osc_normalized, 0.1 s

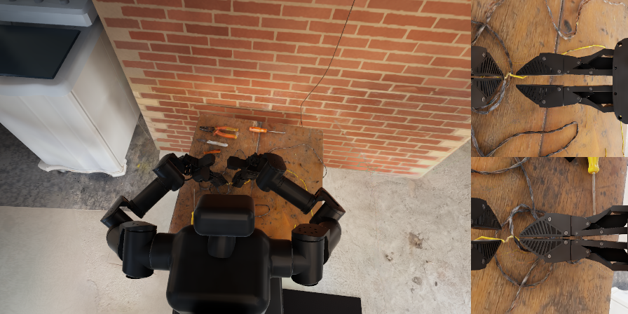R 417 -20 53, -3 42 -91, 100 6 -1, 13. L 417 39 54, 4 -64 -77, -100 -6 0, 2. Camera -161 -43 1319, 49 2 -87, 4 -100 0

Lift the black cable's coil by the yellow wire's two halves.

[-0.041, -0.078, 0.020, -0.007, -0.013, 0.048, 0.75, 0.000, 0.000, 0.000, 0.000, 0.000, 0.000, 1.00]
